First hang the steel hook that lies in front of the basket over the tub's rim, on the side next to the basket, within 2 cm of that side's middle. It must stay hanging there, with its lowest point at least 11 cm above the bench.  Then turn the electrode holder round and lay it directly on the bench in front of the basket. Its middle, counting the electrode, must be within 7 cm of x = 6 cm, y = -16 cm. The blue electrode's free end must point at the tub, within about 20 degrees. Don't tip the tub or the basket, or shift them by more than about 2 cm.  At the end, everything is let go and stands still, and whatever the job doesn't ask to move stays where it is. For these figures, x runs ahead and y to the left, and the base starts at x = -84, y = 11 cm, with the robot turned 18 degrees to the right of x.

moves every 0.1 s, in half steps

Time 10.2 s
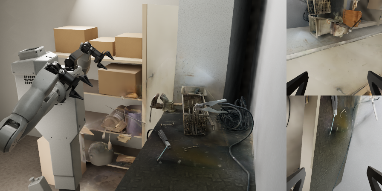C520 R427633622580560493560420499089e348665546 L441632779580560493440580507089e375666864 E500542

B520501500
B520501500
B519502500
B519502500
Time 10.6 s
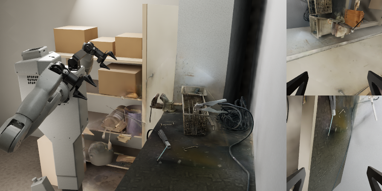C520 R432633621580560493560420499089e354665546 L446632778580560493440580507089e380666864 E500542

B519502500
B520502500
B520501500
B520501500
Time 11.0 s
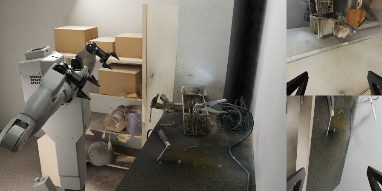C520 R437633621580560493560420499089e358665546 L451632778580560493440580507089e385666864 E500542

B520501500
B519502500
B519502500
B519502500
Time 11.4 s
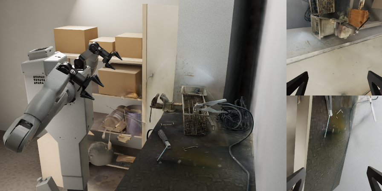C520 R442633621580560493560420499089e363665546 L456632778580560493440580507089e390666864 E500542

B520502500
B520501500
B520501500
B520501500
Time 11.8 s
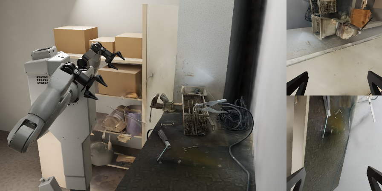C520 R447633621580560493560420499089e368665545 L461632778580560493440580507089e395666864 E500542

B520502500
B519502500
B519502500
B519502500
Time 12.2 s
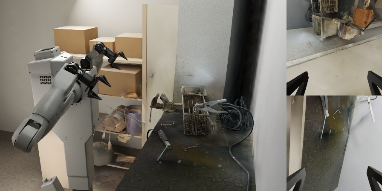C520 R452633621580560493560420499089e373665545 L466632778580560493440580507089e400666863 E500542

B519502500
B520502500
B520501500
B520501500
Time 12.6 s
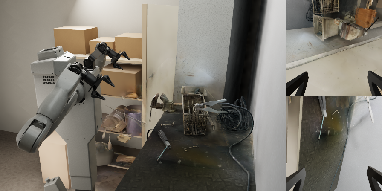C520 R457633620580560493560420499089e378665545 L471632777580560493440580507089e405666863 E500542

B520501500
B520501500
B520502500
B519502500
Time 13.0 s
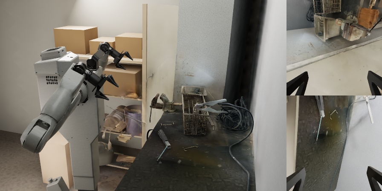C520 R462633620580560493560420499089e383665545 L476632777580560493440580507089e410666863 E500542

B519502500
B519502500
B519502500
B520502500
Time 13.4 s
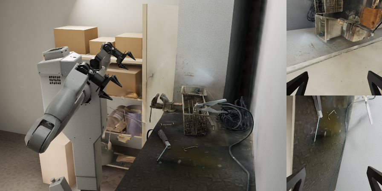C520 R467633620580560493560420499089e388665545 L481632777580560493440580507089e415666863 E500542

B520501500
B520501500
B520501500
B520502500
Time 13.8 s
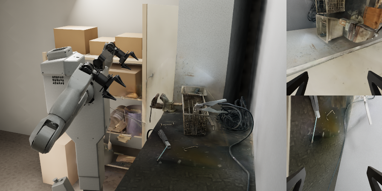C520 R472633620580560493560420499089e393665544 L486632777580560493440580507089e420666862 E500542

B519502500
B514502500
B509501500
B505501500
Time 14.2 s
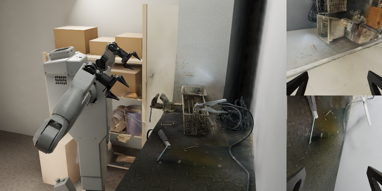C520 R476633620580560493560420499089e397665544 L490632776580560493440580507089e424665862 E500542

hold
hold
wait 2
L510514477505504508494
L522532454507510515494
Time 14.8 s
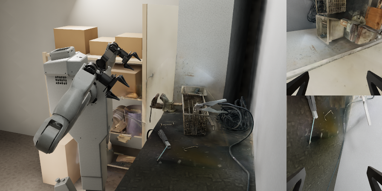C520 R476633620580560493560420499089e398665544 L492634775578562493438578508085e425664862 E500542

L527538441510512519500
L525540442510514521493
L527538441510514519493
L525536444508512519500
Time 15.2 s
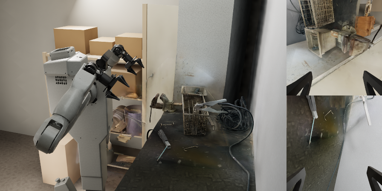C520 R476633620580560493560420499089e398665544 L497642763568572490430569518076e434650862 E500542

L525536444510512521493
L527538443510512521493
L527538443510512519500
L525540444508510519493
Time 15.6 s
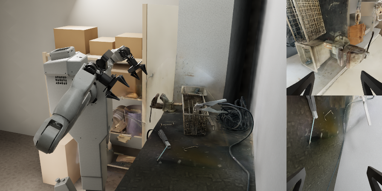C520 R476633620580560493560420499089e398665544 L502650752557581490423558528068e446637858 E500542

L525540444506508520493
L525540446508508519500
L525540446506502520494
L525540444504498520494
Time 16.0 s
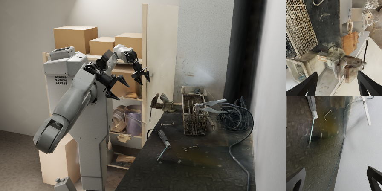C520 R476633620580560493560420499089e398665544 L507660743545589490417546533058e457625852 E500542

L527532439504494518500e516326428
L538532430504486518494e519294400
L544542424504478522494e529278371
L546550426504474524500e530280355
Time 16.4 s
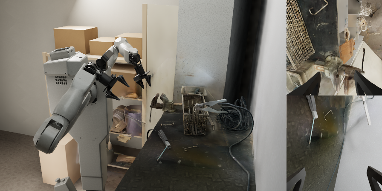C520 R476633620580560493560420499089e398665544 L509663734538592490414539532051e460609844 E500542

L554556423504466524493e542290334
L557564417504460526493e554304317
L559566417504458526500e562326312
L563572410504454528494e573344299
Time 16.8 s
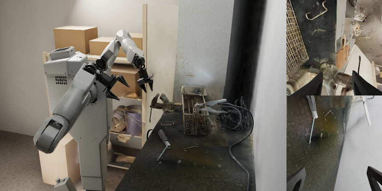C520 R476633620580560493560420499089e398665544 L513669726530595492408531524042e465593831 E500542

L566578404505452530494e584366292
L566578404506452528500e589388294
L565584398506452528494e597412293
L563594396505454530494e601434293
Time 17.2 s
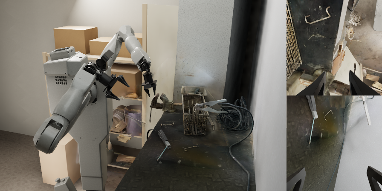C520 R476633620580560493560420499089e398665544 L518675718521598496403521511033e472582815 E500542

L559594399504456528500e597448301
L555598399504460526500e594464305
L552602403504464524500e588478312
L546600410504470522500e579488325
